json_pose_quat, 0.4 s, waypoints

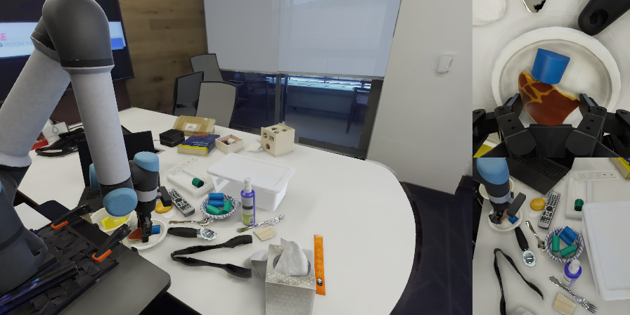R 333 2 20, -18 16 -97, -48 -87 -6, 70. Camera -47 -660 653, 74 49 -46, 53 -85 -4
{"arm": {"position": [0.333, 0.002, 0.020], "rotation": [0.057, -0.962, 0.245, 0.107], "gripper": 0.070}}

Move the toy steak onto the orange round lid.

{"arm": {"position": [0.334, 0.002, 0.123], "rotation": [0.056, -0.962, 0.244, 0.106], "gripper": 0.030}}
